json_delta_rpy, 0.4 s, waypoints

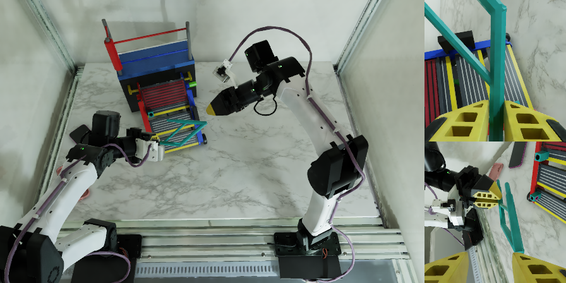R 304 -15 300, -12 86 -49, 67 -29 -68, 34. L 271 158 177, 47 -63 -62, -77 6 -64, 11. Camera -170 -5 946, 50 -1 -87, -1 -100 1

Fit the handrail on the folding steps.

{"right": {"position": {"x": -3.2, "y": -2.8, "z": -5.0}, "rotation": {"roll": -1.2, "pitch": 0.9, "yaw": -0.2}, "grip": 0.35}, "left": {"position": {"x": 3.7, "y": -11.6, "z": 26.2}, "rotation": {"roll": -3.3, "pitch": -5.8, "yaw": -3.9}, "grip": 0.00}}
